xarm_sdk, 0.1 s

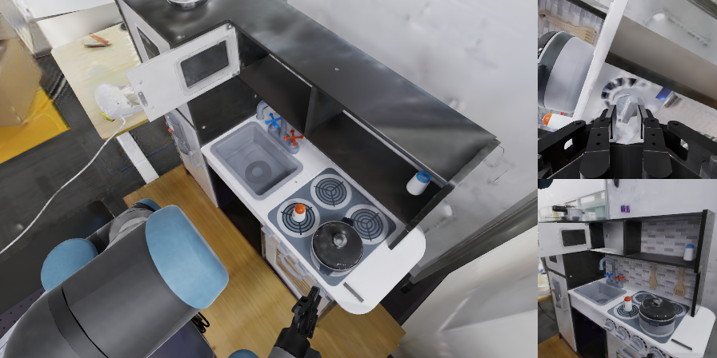R 373 -364 466, 94 30 -16, -2 -43 -90, 25. Camera 176 -404 1313, 35 38 -85, 74 -68 0
arm.set_servo_cartesian([372.8, -363.9, 466.0, -100.1, -23.3, -68.3])
arm.set_gripper_position(247)

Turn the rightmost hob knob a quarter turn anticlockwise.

arm.set_servo_cartesian([373.6, -362.4, 468.1, -107.5, -36.3, -64.6])
arm.set_gripper_position(246)
